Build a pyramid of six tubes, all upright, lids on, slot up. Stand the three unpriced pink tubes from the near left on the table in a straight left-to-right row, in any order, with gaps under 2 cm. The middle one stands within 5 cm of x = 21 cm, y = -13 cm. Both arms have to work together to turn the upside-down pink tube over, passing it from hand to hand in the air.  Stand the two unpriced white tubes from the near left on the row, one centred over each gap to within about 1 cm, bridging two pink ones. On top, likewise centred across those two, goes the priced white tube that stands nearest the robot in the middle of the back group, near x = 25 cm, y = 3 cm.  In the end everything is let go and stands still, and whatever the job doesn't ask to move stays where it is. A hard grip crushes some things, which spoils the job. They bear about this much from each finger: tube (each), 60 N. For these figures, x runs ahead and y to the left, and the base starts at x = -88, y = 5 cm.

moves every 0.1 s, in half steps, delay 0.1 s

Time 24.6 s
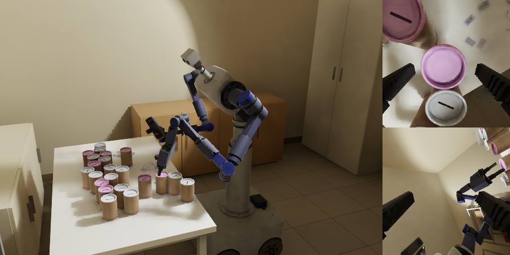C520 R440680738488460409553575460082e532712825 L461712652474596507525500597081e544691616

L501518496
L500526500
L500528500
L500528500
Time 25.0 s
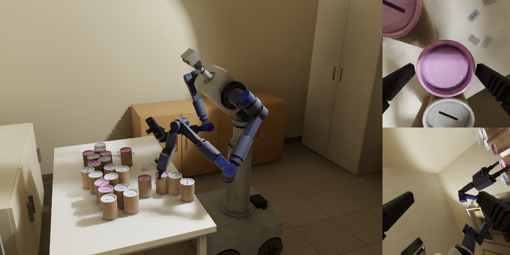C520 R440680738488460409553575460082e532712825 L461717651474596507525500597081e547693616

L500528500
L502522501
L503510499500500500476
L501504498500500500476
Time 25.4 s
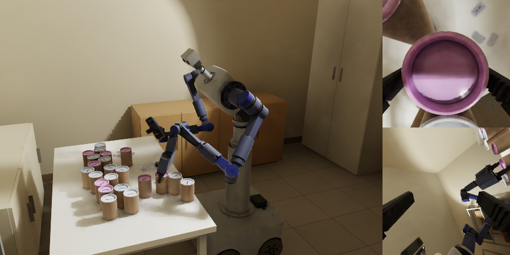C520 R440680738488460409553575460082e532712825 L461722652474596507525500597081e549694616

L498502499500500500487
L500500500500500500488
L500500500500500500488
hold
L494478504
L490456509
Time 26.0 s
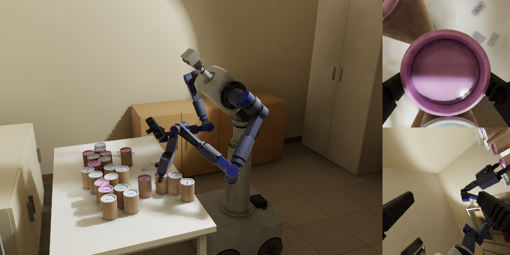C520 R440680738488460409554575460082e532712825 L461721651474596506525500597070e549694616

L492432506
L496416501
L497410501
L497410501
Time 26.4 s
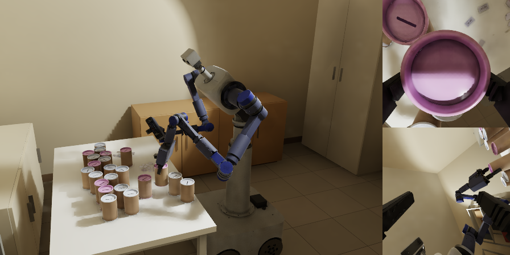C520 R440680738488460409554575460082e532712825 L461707652475597506525500597070e540689616

L498410499
L498410499
L497448501e474460482
L497486501e497478484
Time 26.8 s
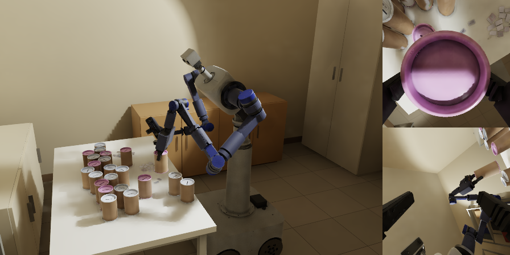C520 R440680738488460409553575460082e532712825 L460689652475597506525500597070e531681615

hold
hold
hold
L489500536509506503490e495512515
L463494629536518517490e484546558
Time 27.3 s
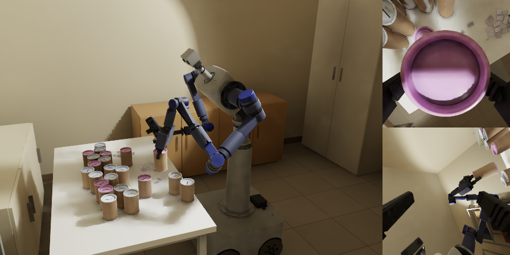C520 R440680738488460409553575460082e532712826 L460688654474596508526499597070e530681616

L444470724567528532490e480584610
L450430767588530538490e488600648
L464392750595522536490e501596664
L479384686583512529490e511574648
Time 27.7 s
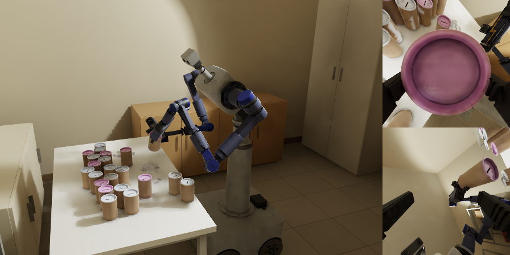C520 R440680738488460409554575460082e532712825 L449677699459570559547461579070e527695636

L491418603555504518490e513544600
L499468538521502505490e507516541
L502494507
L500500500
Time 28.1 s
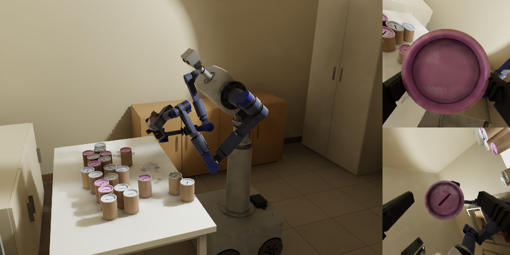C520 R440680738488460409553575460082e532712825 L447663719456542579555443561070e529704655

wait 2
R506488489
R512476479
R509476480
R507482486
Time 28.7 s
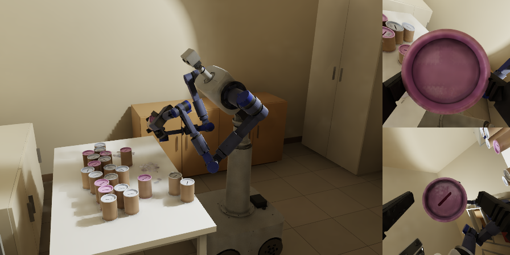C520 R441677735489460409553575460082e533711824 L447663719456542579556443561070e529704655

R509482482
R509480475
R508478471
R509476469e497500501
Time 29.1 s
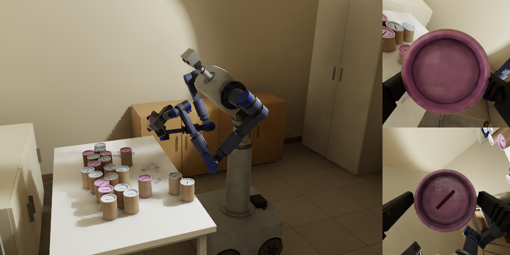C520 R443673731489460409553575460082e534710822 L447663719456542579556443561070e529704655

R506486483500500500476e497504509
R503498497500500500476
R500500500500500500487
R500500500500500500488
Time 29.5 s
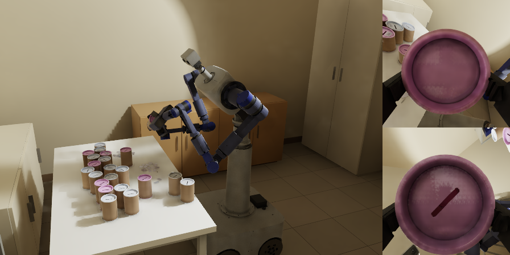C520 R444670727489460409553575460070e534709822 L447663719456542579556443561070e529704655

R500500500500500500488
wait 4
L500500500500500500514
L500500500500500500512
L500500500500500500507
hold
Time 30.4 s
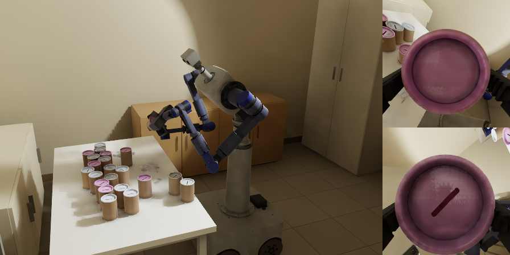C520 R444670727489460409553575460070e534710822 L447663719456542579556443561081e529704655

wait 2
R497506509 L503494491
R493514519 L507486481
R495510513 L502490488
R496508511 L501492490
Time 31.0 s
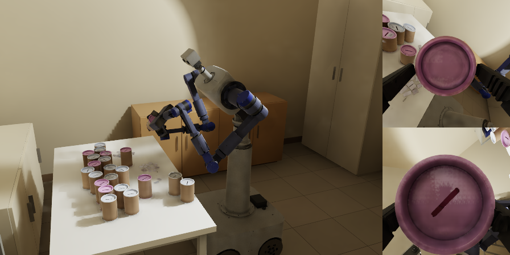C520 R443672730488460409553575460070e534710823 L448661717456542579556443561081e528703654

R495512515 L505490485
R496510511 L505490487
R499502504504496508490 L503492492
R497496501505492515490 L502494494
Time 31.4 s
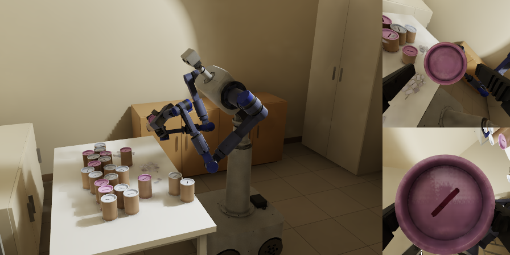C520 R443673732489460409553575461070e532711825 L449660714456542579556443561081e527702652

R494492500507486522490 L503492491
R492490497511482529490 L504490489
R492490497512480532490 L504488489
R492490497511480529490 L504488489
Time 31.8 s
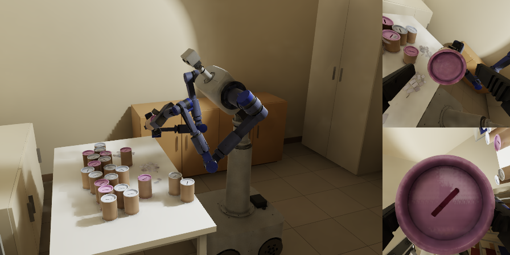C520 R442672732506466406542586471070e517715828 L449658712456542579556443561081e526701651

R492488499510480531490 L505488487
R492486499512480532490e393494520 L505490487
R490488499512480532490 L504490489
R490490499512480532490 L504488489
